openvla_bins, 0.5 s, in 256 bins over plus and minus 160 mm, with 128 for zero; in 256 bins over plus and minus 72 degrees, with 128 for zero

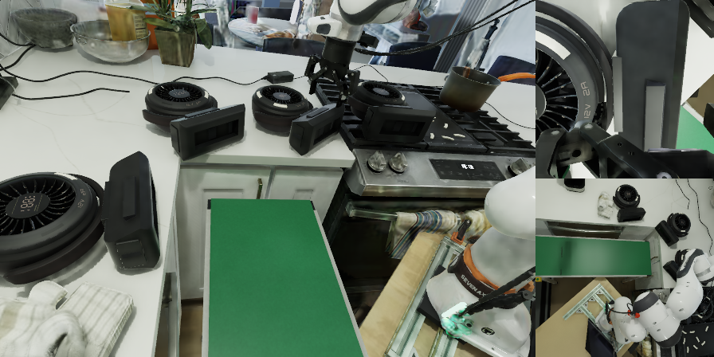R 160 -220 822, -13 76 64, 74 51 -45, 89. Camera 486, 15 -76 -63

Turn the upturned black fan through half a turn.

128 128 128 128 128 128 255
